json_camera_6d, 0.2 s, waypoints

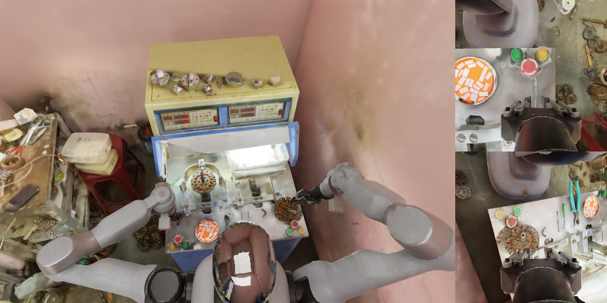R 286 217 1131, -42 40 82, -90 -27 -33, 31. L -242 339 1228, 0 56 83, -100 7 -5, 24. Camera 1226, -1 -56 -83
{"right": {"position": [0.286, 0.217, 1.131], "rotation": [-0.093, 0.874, -0.477, -0.904, -0.275, -0.328], "gripper": 0.031}, "left": {"position": [-0.242, 0.339, 1.228], "rotation": [0.084, 0.828, -0.554, -0.996, 0.069, -0.049], "gripper": 0.024}}

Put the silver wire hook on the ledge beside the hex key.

{"right": {"position": [0.286, 0.217, 1.132], "rotation": [-0.094, 0.874, -0.478, -0.904, -0.276, -0.327], "gripper": 0.031}, "left": {"position": [-0.241, 0.341, 1.231], "rotation": [0.089, 0.829, -0.552, -0.996, 0.075, -0.048], "gripper": 0.023}}
